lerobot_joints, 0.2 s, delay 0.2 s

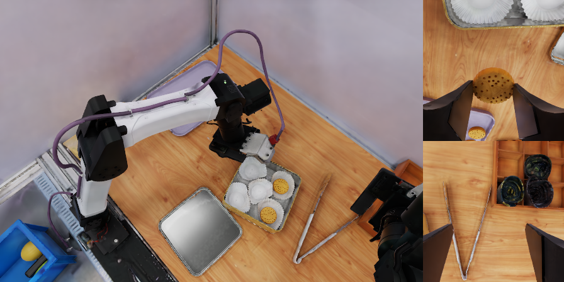R joints 20 100 99 -37 21 1, 468 -196 273, 82 -7 -57, 5 -98 19, 86. L joints -18 118 106 -69 16 58, 390 167 115, 4 -30 -95, -97 -24 3, 47. Camera 156 2 764, 31 30 -90, 71 -71 0
{"right_j1.pos": 20.0, "right_j2.pos": 99.7, "right_j3.pos": 99.5, "right_j4.pos": -36.7, "right_j5.pos": 20.6, "right_j6.pos": 1.2, "right_grip.pos": 100, "left_j1.pos": -17.7, "left_j2.pos": 118.3, "left_j3.pos": 105.6, "left_j4.pos": -69.2, "left_j5.pos": 15.6, "left_j6.pos": 57.8, "left_grip.pos": 55}

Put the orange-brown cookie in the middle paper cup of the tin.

{"right_j1.pos": 20.0, "right_j2.pos": 99.7, "right_j3.pos": 99.5, "right_j4.pos": -36.7, "right_j5.pos": 20.6, "right_j6.pos": 1.2, "right_grip.pos": 100, "left_j1.pos": -32.2, "left_j2.pos": 133.5, "left_j3.pos": 127.9, "left_j4.pos": -76.7, "left_j5.pos": 15.0, "left_j6.pos": 58.4, "left_grip.pos": 42}
